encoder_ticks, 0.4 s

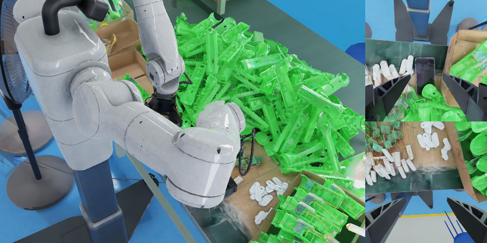R joints 68 -16 -97 -133 148 32 -52, 234 -290 178, 0 0 -100, -7 -100 -1, 89. L joints -22 -89 56 -111 -15 4 -34, 277 47 102, -1 5 -100, -8 100 5, 83. Camera -205 -829 1141, 37 59 -71, 85 -53 0
2820,1865,939,537,3731,2411,1458,89,1793,1031,2689,785,1878,2098,1665,83

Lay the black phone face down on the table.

2820,1865,939,537,3731,2411,1458,90,1835,1016,2705,821,1891,2103,1678,85
